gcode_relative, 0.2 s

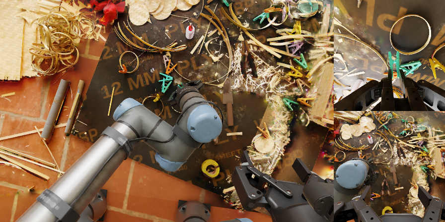R 374 -287 422, 48 -1 -88, -1 -100 1, 88. L 537 -116 87, 39 19 -90, -63 77 -11, 16. Camera 438 -109 763, 0 6 -100, 11 -99 -6

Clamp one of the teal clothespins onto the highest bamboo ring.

T2 G91 G1 X-19.4 Y-25.3 Z0.1 A10.6 B-10.2 C-1.1 S0.0
